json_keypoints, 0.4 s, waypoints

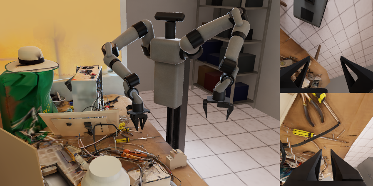R 402 58 76, 7 13 -99, -89 46 0, 25. L 239 392 170, 0 0 -100, -37 93 0, 89. Base. Camera 1388 789 713, -76 -56 -34, -59 80 0
{"right": {"points": [394.0, 41.6, 194.7, 422.3, 47.3, 76.1, 382.5, 67.7, 76.0]}, "left": {"points": [239.2, 391.4, 290.3, 218.8, 442.4, 170.4, 259.6, 341.2, 170.1]}, "base": [0.0, 0.0, 0.000]}

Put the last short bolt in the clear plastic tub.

{"right": {"points": [429.6, 80.8, 150.4, 458.7, 92.9, 32.4, 415.8, 108.3, 32.2]}, "left": {"points": [239.1, 391.5, 290.5, 218.7, 442.3, 170.6, 259.4, 341.1, 170.4]}}
